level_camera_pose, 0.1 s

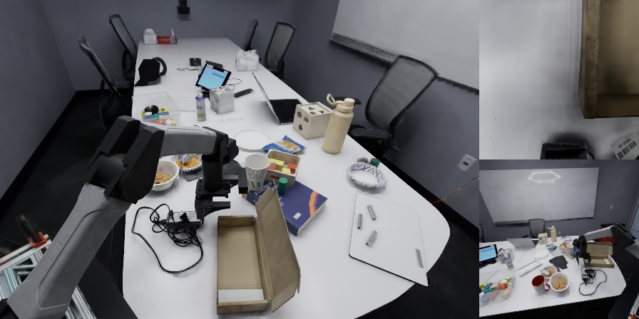R -103 565 504, 1 100 -3, 6 -3 -100, 73. Camera 632, 2 59 80, 100 -4 0
R474641376501600497506497400073

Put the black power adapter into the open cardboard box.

R475648376503600497508496400073
